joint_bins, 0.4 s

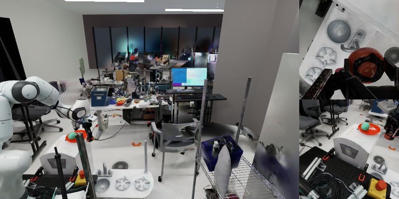R joints 7 17 -24 -125 8 142 34, 544 -159 62, 2 -3 -100, 82 57 -1, 61. Camera -531 -693 799, 94 4 -34, 5 -100 0

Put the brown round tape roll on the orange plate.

135 139 134 147 130 119 141 59
